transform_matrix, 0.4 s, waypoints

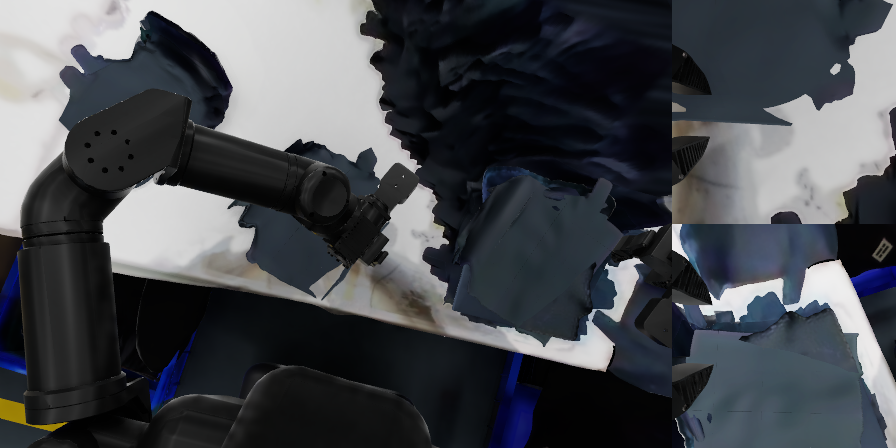R 388 -420 185, 10 -4 -99, 39 92 0, 48. L 349 3 43, 7 -4 -100, -45 -89 1, 35. Camera 161 6 992, 23 5 -97, 22 -98 0
right matrix: -0.914 0.395 0.096 0.388 0.392 0.919 -0.045 -0.420 -0.106 -0.003 -0.994 0.185; gripper: 0.048
left matrix: 0.889 -0.453 0.066 0.349 -0.452 -0.891 -0.041 0.003 0.077 0.006 -0.997 0.043; gripper: 0.035

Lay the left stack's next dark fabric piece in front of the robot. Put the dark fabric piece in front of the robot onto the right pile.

right matrix: -0.914 0.395 0.095 0.389 0.392 0.919 -0.044 -0.420 -0.105 -0.003 -0.995 0.186; gripper: 0.050
left matrix: 0.888 -0.454 0.070 0.349 -0.451 -0.891 -0.045 0.048 0.083 0.008 -0.997 0.136; gripper: 0.036
